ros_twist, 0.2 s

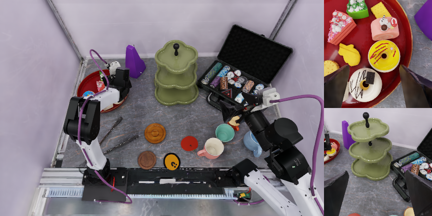R 200 -214 378, 93 37 4, 37 -93 -4, 87. L 466 291 93, 73 44 -53, 48 -88 -7, 75. Camera -163 5 954, 49 4 -87, 2 -100 -3

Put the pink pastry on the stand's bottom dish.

right_twist: {linear: {x: 0.000, y: 0.000, z: 0.000}, angular: {x: 0.00, y: 0.00, z: 0.00}}
right_gripper: {position: 0.087}
left_twist: {linear: {x: 0.067, y: -0.009, z: 0.011}, angular: {x: 0.00, y: -0.11, z: 0.20}}
left_gripper: {position: 0.079}
